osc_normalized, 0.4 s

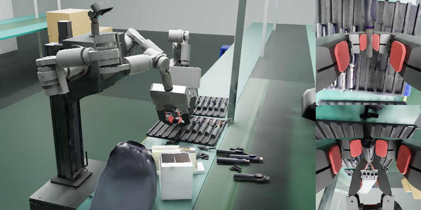R 421 36 97, -3 55 -84, -100 -4 1, 3. L 414 157 74, 2 -26 -97, -100 -4 -1, 19. Camera 935 -1681 852, -32 88 -34, 94 34 0

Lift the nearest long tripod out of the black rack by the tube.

[0.000, 0.002, 0.002, 0.006, -0.002, -0.006, 1.00, 0.000, -0.005, -0.021, -0.002, 0.001, 0.004, 1.00]
